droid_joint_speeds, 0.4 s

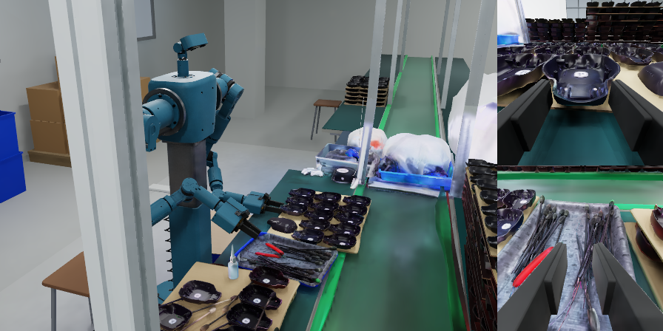R joints 88 -85 29 113 -51 -76 -121, 376 -223 116, 86 1 -51, 1 -100 0, 22. L joints -60 -89 143 -84 121 63 -114, 347 197 25, 99 5 -9, 5 -100 0, 50. Camera 850 -1618 913, -32 88 -34, 94 34 0

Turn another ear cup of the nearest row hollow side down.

[0.00, 0.00, 0.00, 0.00, 0.00, 0.00, 0.00, 0.70, 0.10, 0.00, 0.01, -0.24, -0.01, -0.09, 0.59, 0.87]
